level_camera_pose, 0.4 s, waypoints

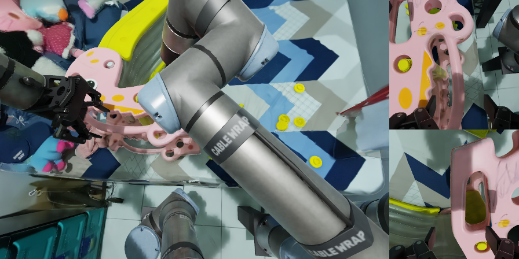R -93 429 294, -33 94 6, -17 0 -99, 79. L -271 425 154, 26 97 -3, -14 0 -99, 76. Camera 810, -3 95 30, 100 3 0
R477607324467594506483500401079 L432606288526597497486500401076

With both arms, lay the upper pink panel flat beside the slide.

R477620324467594506483500401048 L433619288526597497487500401048
